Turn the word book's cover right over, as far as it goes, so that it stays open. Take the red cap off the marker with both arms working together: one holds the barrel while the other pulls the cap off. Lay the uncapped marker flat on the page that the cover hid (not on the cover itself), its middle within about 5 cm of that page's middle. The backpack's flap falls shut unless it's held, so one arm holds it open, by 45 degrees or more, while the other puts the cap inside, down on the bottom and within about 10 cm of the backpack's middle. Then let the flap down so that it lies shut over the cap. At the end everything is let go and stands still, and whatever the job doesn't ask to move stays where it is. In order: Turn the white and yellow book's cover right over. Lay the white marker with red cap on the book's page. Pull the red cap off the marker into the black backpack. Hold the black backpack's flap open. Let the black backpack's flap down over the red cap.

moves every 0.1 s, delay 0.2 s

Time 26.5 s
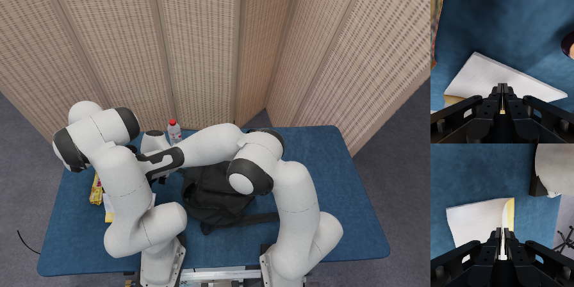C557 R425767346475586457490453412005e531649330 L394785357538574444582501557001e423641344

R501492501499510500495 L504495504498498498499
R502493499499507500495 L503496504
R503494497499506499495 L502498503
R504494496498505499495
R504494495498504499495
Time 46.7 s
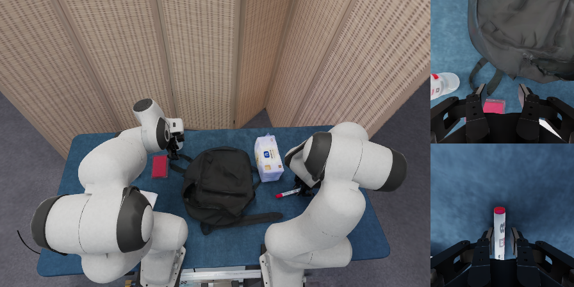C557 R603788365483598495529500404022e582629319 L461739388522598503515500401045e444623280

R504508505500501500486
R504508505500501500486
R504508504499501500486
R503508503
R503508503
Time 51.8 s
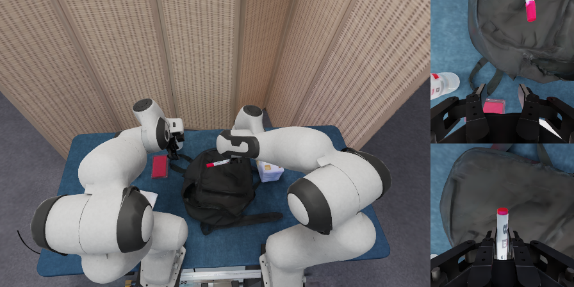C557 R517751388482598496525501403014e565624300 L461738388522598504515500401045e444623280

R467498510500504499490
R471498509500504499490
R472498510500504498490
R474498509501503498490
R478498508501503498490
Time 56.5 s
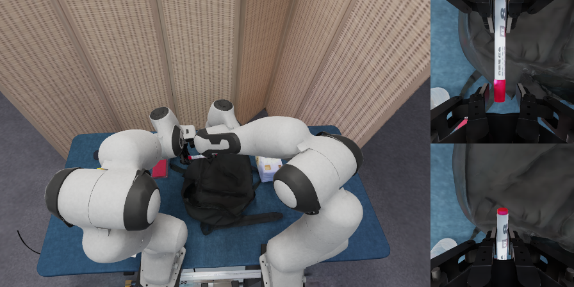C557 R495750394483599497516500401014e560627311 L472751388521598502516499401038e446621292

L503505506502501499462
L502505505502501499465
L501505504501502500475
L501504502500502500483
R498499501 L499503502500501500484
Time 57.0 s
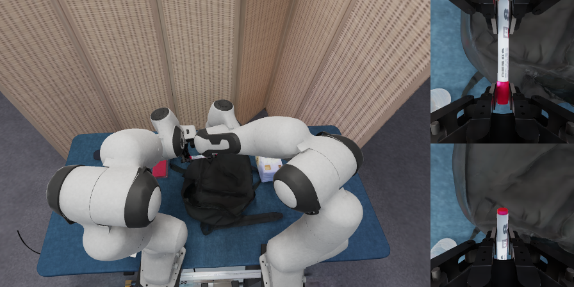C557 R495751394483599497516500401014e560627311 L473751389522598503517500401016e446621293

R497498501 L499503502500501500484
R496498501 L498502502
R496498501 L498502501
R496498501 L498502501
R496498500 L498502501
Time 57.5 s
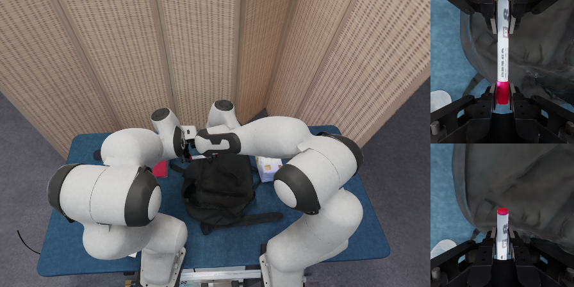C557 R495751394483599497516500401014e560627311 L473751390522597504516500401016e446621294

R497498500 L499502501
R497498500 L499502500
R499499500 L490502498
R500499500 L482501496
R503499501 L471501493
R507499500 L462500489
R512500500 L453500486
R518501501 L446500484
R526503503 L440500482
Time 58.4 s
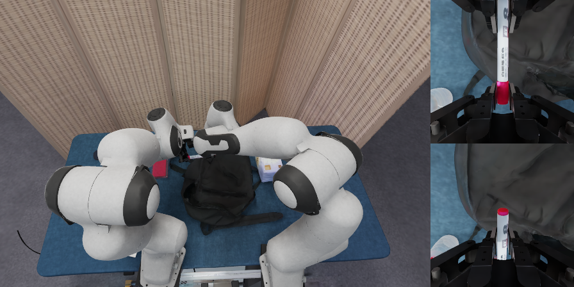C557 R492750394482598499517502401014e560627310 L469751390524597504515500401016e445621293

R528502502 L444498480
R526503499 L454493480
R525504496 L460489482
R524506495497500499490 L461488482
R523506495497500499490 L462488482
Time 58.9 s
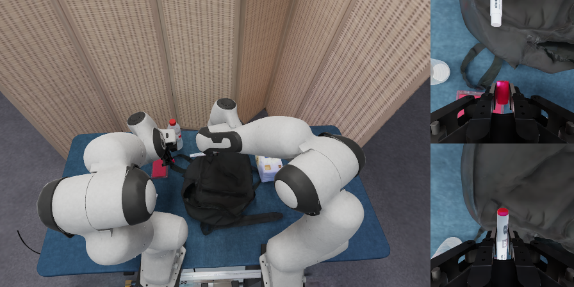C557 R497749396482598500516503401014e560627310 L450753386522597504516500401016e443622290

R519506495497501499490 L471489484
R517506494497501499490 L474489485
R516506494497501499490 L478490486
R516506494497501499490 L478490486
R515506494497501499490 L481491487
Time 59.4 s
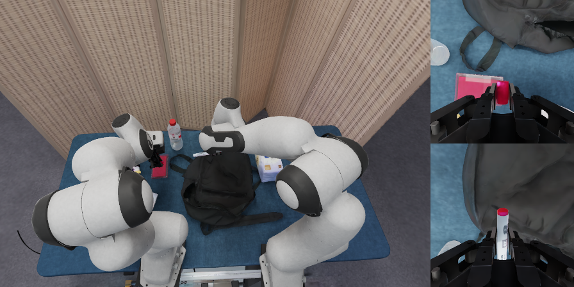C557 R500749397482598500517503401014e561626309 L439752383522597504516500401016e443622286

R515506494497501499490 L483491488
R514506494497500499490 L485491489
R514507494497500499490 L486490489
R514507494497501499490 L486490489
R515506494497501499490 L486490490
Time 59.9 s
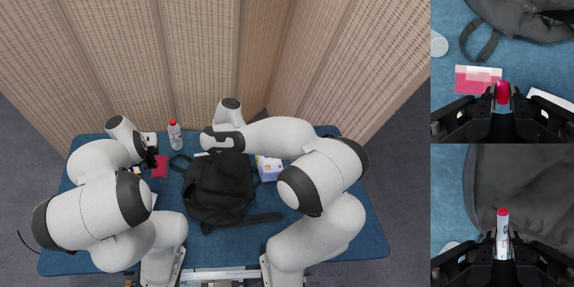C557 R501749397482598500517503401014e561626309 L434752381522597504516501401016e442622285

R515506495497501499490 L486490490
R514506495497501499490 L489490491
R513506494497501499490 L492490492
R512506494497501499490 L494490493
R512506494497500499490 L495490493
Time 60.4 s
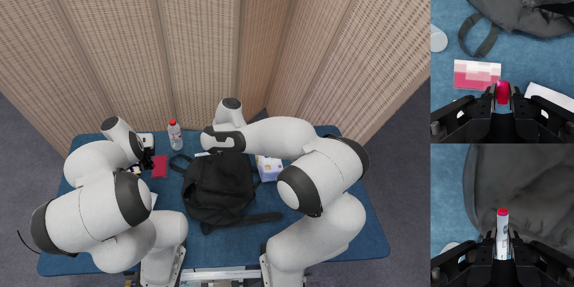C557 R501749397482598500516503401014e562626309 L431752380522597504516501401016e442622284

R512506494497500499490 L496491495
R511505495 L498493497
R507504497 L499496498
R503502498
hold
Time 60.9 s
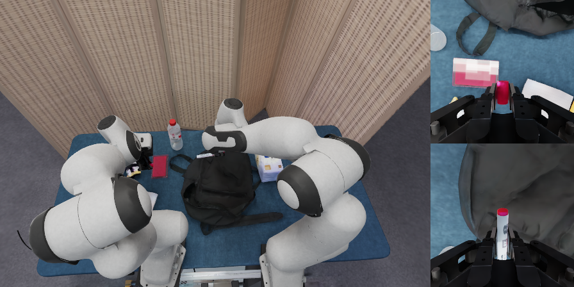C557 R504750396483599498516500401014e562626309 L430749379522597504514501401016e443623281

L501503500
L501503500
L501503500
L501503500
L501502500
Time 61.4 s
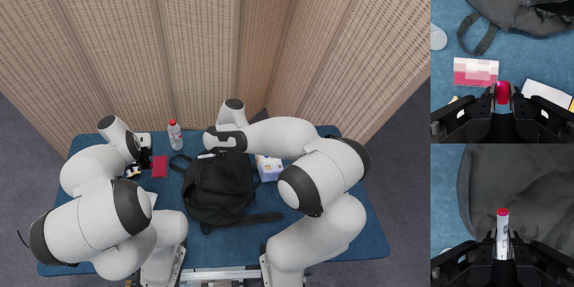C557 R505750395483599498516500401014e562626309 L430749378522598504515500401016e443623280

L501502501
L501502501
L501501502
L501501502
L501500502
L500500502
L499500502
L499500502
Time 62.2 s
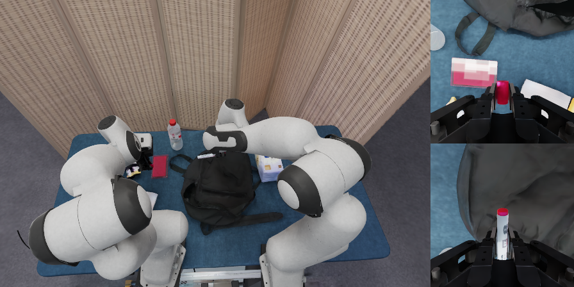C557 R505750395483599497517500401014e562626309 L430749378522598503515500401016e443623281

hold
hold
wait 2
R491500496 L495499502500502501490
R482501492500500501490 L490498504500505502490
R469502486500499501490 L482497507500508503490
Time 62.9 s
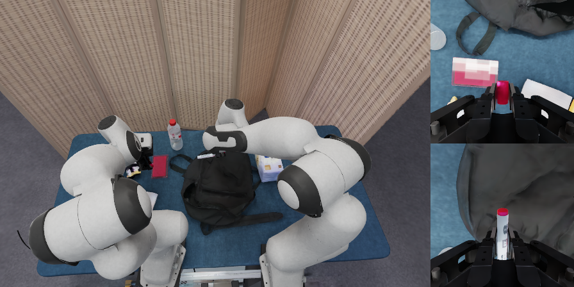C557 R504750395483599497517500401014e562626308 L430750378521598503515500401016e443623281

R460503482500499501490 L475496510501511503490
R458503482 L472497510501513503490
R456504483500500501490 L468497509500514504490
R455505486501500501490 L465497509500515504490
R454506488501500501490 L464496509499516504490
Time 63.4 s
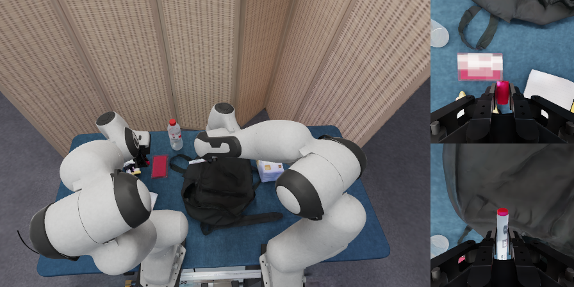C557 R492750387483598495521499402014e560626308 L424748382517599503505502400016e442622285

R465506495 L472497505499513503490
R464507495501500501490 L471497505499513503490
R462508495 L470497504499514503490
R457508492501500501490 L466496506499516503490
R465508496 L472496503498512502490
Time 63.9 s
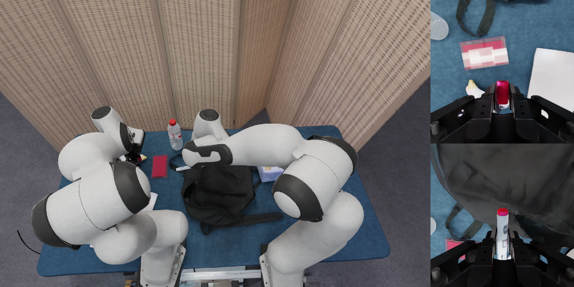C557 R479750379481598495523499403014e557627308 L414747386511599502490503401016e441622290

R463508495501500500490 L471496504498513503490
R461508495502500500490 L469496504498514503490
R456508493502499500490 L466496505498516504490
R463507496 L472497502498512502490
R461507495 L472497502498512502490
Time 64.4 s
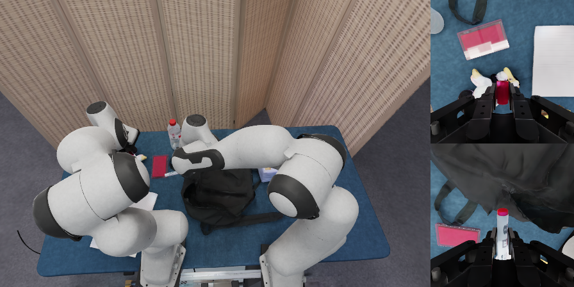C557 R466751373480598494526499403014e553628310 L405746389505600502475503403016e440622295

R460508495501500500490 L473497502498512502490
R455508493502499500490 L470496503499513503490
R463508496 L476497501499510502490
R460508495501500501490 L479497500499509502490
R458508494501500501490 L481498500499508501490
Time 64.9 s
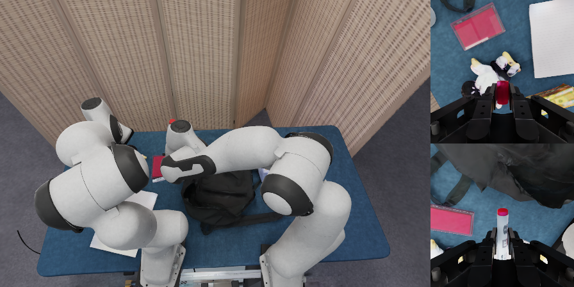C557 R453752366481598493529499404014e548630312 L398745392501600501464502407016e439622299

R453509493501500501490 L482498500499508501490
R462508496 L484498499499506501490
R460511495502500501490 L487499498499505501490
R458513494502500501490 L490499496499504500490
R453514492502499501490 L492499496499503500490
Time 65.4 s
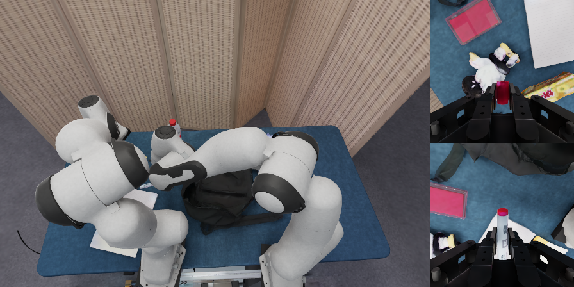C557 R441752360480598492531498405014e543633315 L394744393499600501459501409016e439622301

R461513496 L492499496
R460518497 L492499496
R459522498 L493499496
R458525498502501501490 L495499496
R458534498 L498499497
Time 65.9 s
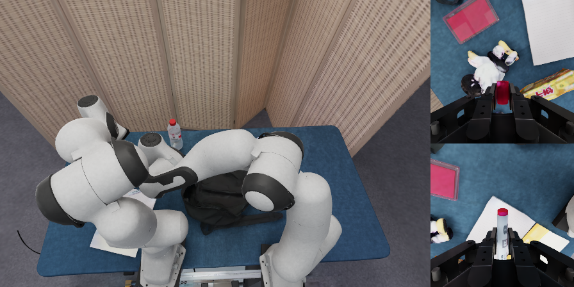C557 R429755354479597491533499406014e536638318 L392744393499600501457500410016e439622301

R460541500 L501499498
R465542503 L502500499
R467546505 L502500500
R469549506
R472545507
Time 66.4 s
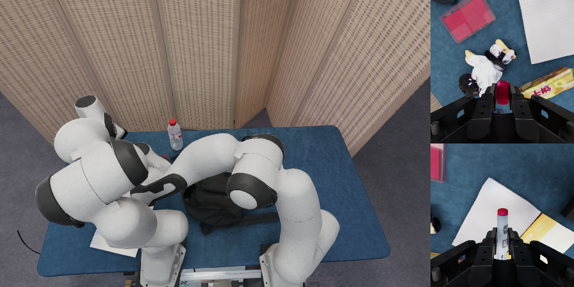C557 R419766349479597491534498406014e527646321 L392744392499600500456500410016e439622301

R477543508
R482541509
R487535511
R490531511503501501490
R491524511503501501490
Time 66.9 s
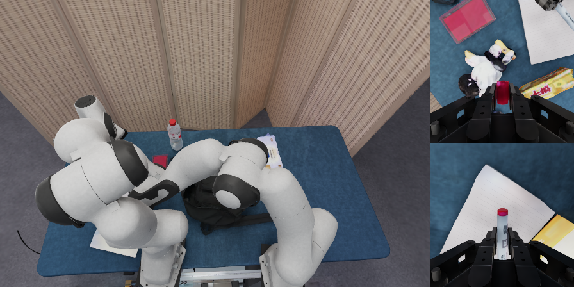C557 R414780348480597490534498406014e520655324 L392744392499600500456500410016e439622301

R491518510503501501490
R491513509503501501490
R491509509503501501490
R492507509503501501524
R493507509503501501524
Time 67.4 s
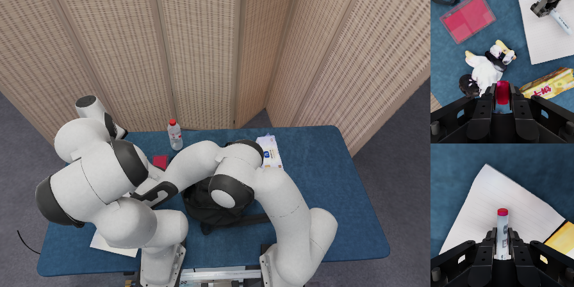C557 R413784349480597490534497406014e518658326 L392744392499600500456500410016e439622301

R493507508503501501524
R494508508503501501516
R495508507502501500507
R496507504
R497504502
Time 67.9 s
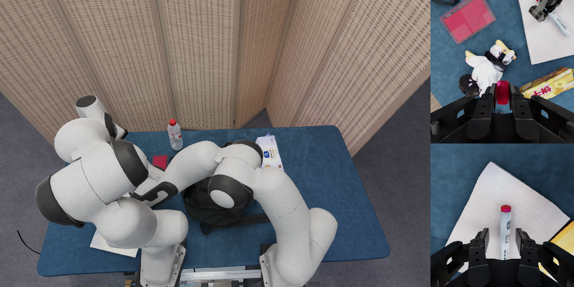C557 R412785350479597492534499406038e517659326 L392744392499600500456500410016e439622301

R498501501
hold
R500497500
R501498500
R502498500
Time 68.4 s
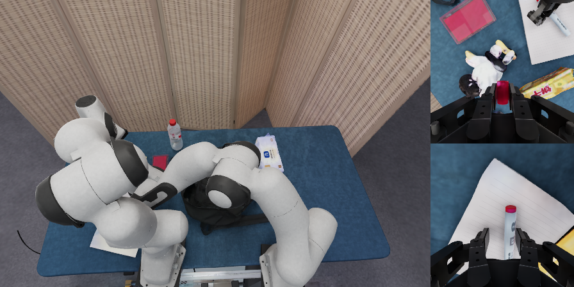C557 R411787351479597493533500406038e516661327 L392744392499600500456500410016e439622301

R502499499
R503499499
R503489499
R503479499
R508465501500501499500
R515454502500502499500
R520452501499503498500
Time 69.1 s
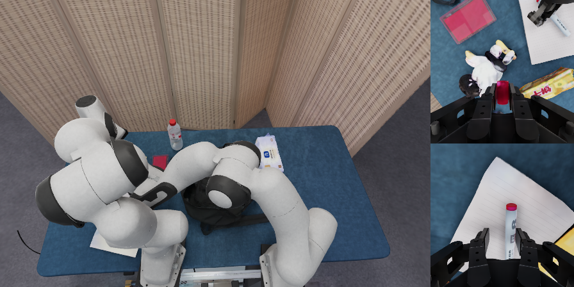C557 R410784352478597493533501406038e517659326 L392744392499600500456500410016e439622301

R531453501499504497500
R540457501498505497500
R545459500497505497500
R549460500496506496500
R550460499496506496500
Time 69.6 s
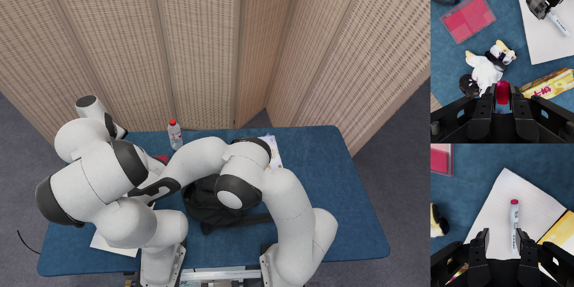C557 R415769356479598497529503404038e524650323 L392744392499600500456500410016e439622301

R549460498497506496500
R550461495497506497500 L505499499500501500490
R552463493497506497500 L510498498500503500490
R553464491497507497500 L514498497500504500490
R556468489497507496524 L522496494500506500490
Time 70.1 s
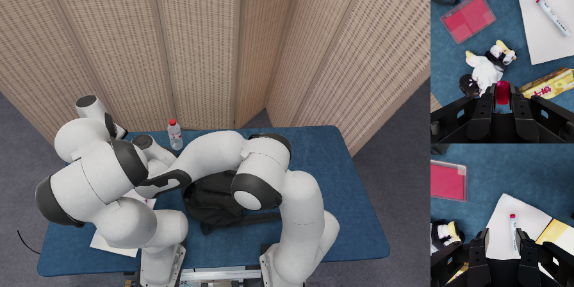C557 R428756360482598498521502402038e534639318 L393744393499600500456499410016e439622301

R557470487498508496524 L528495491500509500490
R558472485498508496522 L533493488501510500490
R559476483498509496514 L538492486501512500490
R561479481498509496505 L541491484502513500490
R561481480498510496500 L543491483502513500490
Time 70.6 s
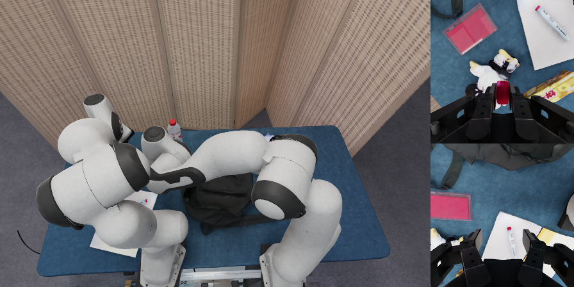C557 R444745360486599499512501401062e545631309 L401744392499600498448498415016e440622298

R562484479498510496500 L544491483502514500490
R562486478498510496500 L544491483502514500490
R562487478498510496500 L543492483502514500490
R562489476499510496500 L542492483502514500490
R562491475499510496500 L542492483501514500490
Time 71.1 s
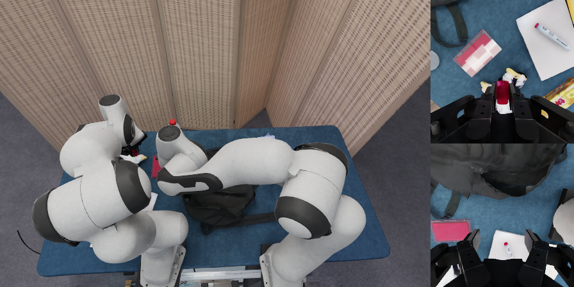C557 R461740357491600500501500400062e556625298 L416741389499600499436499423016e442622289

R562492474499510496500 L541492484501514500490
R560496471499510497500 L541492484502515500490
R559499469499510497500 L541493484502515500490
R558501467499510497500 L541493484502515499490
R554504466499509497500 L538494484502514499490
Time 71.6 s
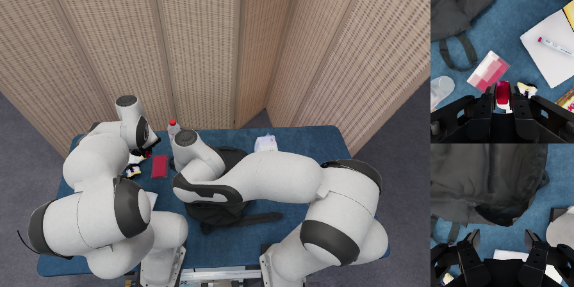C557 R479738350496600501490500401062e566623285 L431739386499600499425498433016e442623281

R547506468499508498500 L533494486502512499490
R540506471499507499500 L528495487501511498490
R533506473499505499500 L523496489501509498490
R527506475499504499500 L520498490501508498490
R522505477499503500500 L517498491501507498490
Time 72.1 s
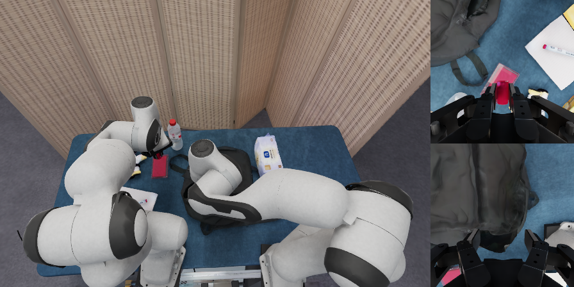C557 R493739343499600501481501402062e575623274 L442737383498600499418497443016e441624276

R519504480499503500500 L515499491501506497490
R517504482499503500500 L514499492501505497490
R515504483498503500500 L513499492501505497490
R515504483498502500500 L513499492501505497490
R514504482498502499500 L513499492501505497490
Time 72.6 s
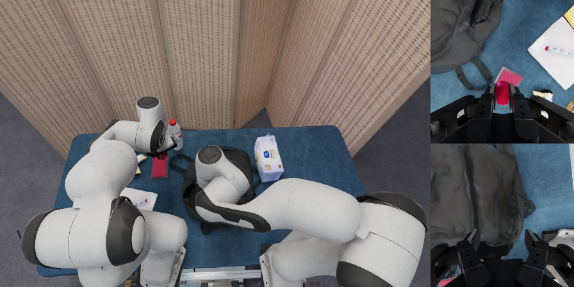C557 R498740339500600502478502402062e579624269 L446736383497600499415497447016e440625274

R513504484 L511499492501505497490
R510503486 L509500492501504497490
R508503488 L507500493501504497490
R507503489 L506500493501503497490
R506503489 L505500493501503497490
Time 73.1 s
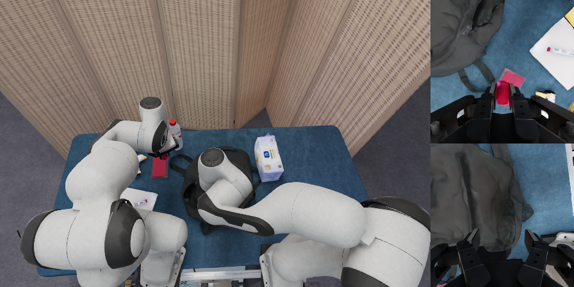C557 R500741338500600502477502403062e581625267 L448736382497600499414497448016e440625273

R506503489 L505500494501503497490
R506502491 L505500494501503498490
R505500494 L503500496
R503499498 L502500498
hold
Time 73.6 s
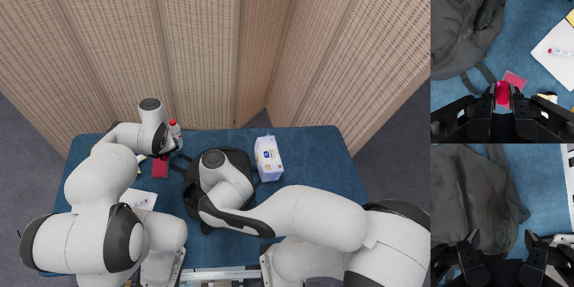C557 R501742335501600500476500403062e582625266 L449736381499600500413499450016e440626272

hold
L500501502
L499501502
L499501502
L499501502
L499501502
L499501502
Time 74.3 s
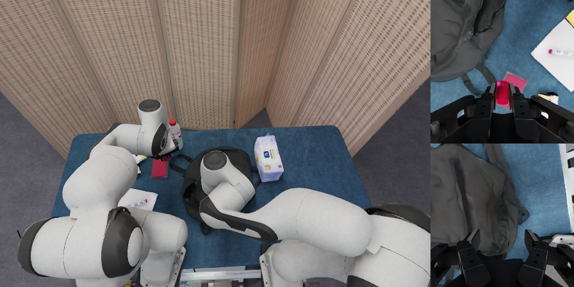C557 R502741335500600500476501403062e583626264 L450736380500600500413500451016e439626270

L499501502
L499501502
L499501502
L499501502
hold
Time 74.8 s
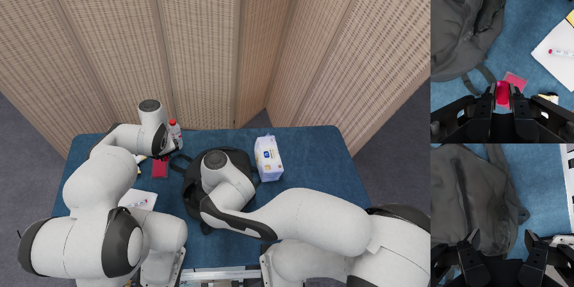C557 R502741335500600500476500403062e583626264 L450736380500600500413500451016e439626270

hold
hold
hold
hold
hold
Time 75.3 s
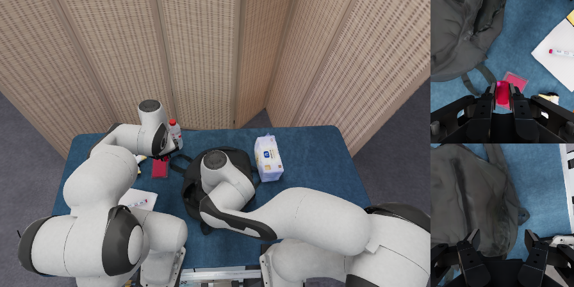C557 R502741335501600500477500403062e582626265 L449736380500600500413500451016e439626271

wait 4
R504510497499500499500
R507519494498500498500
R509533491497500497500
R511544490497500497500
R508540493
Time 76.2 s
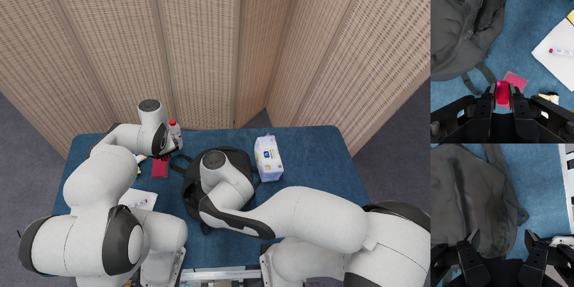C557 R502744334502600498477498403062e580625267 L449736381500600501413500451016e439626271

R504536498500500500500
R498530503502501502500
R495524505503501503500
R495520505503501503500
R497515504503501503500
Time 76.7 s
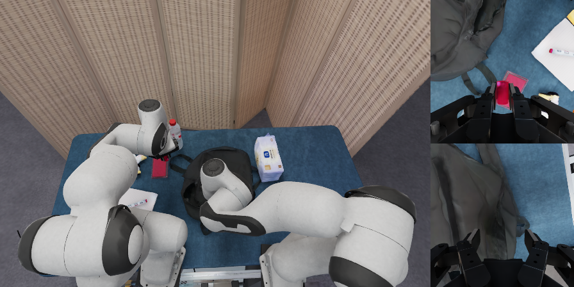C557 R503756333503600497477497403062e574623273 L449736381500600501413500451016e439626271

R498512504503501502500
R499507503503501502500
R499505503503501502500
R501503506503502502482
R502503510502502502482
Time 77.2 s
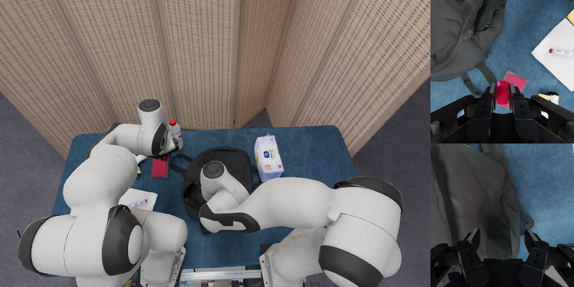C557 R502759334501600498477498403062e571623277 L449736381500600501413500451016e439626271

R502498512503502502480
R500493514503501502489
R498485515504500502489
R497479517504500502492
R499474518503500502480
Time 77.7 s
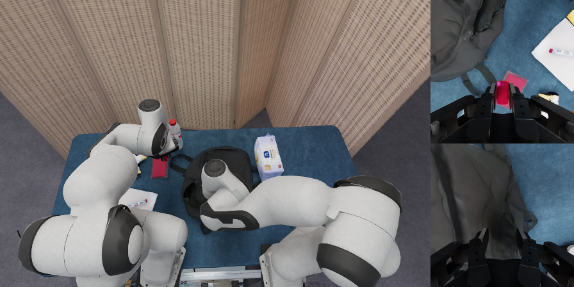C557 R501759337500600499475499403039e571623277 L449736381500600501413500451016e439626271

R503470518502500501486
R506470520500500501468
R508471522499500500474
R510476523496500500480
R512486520492501499488
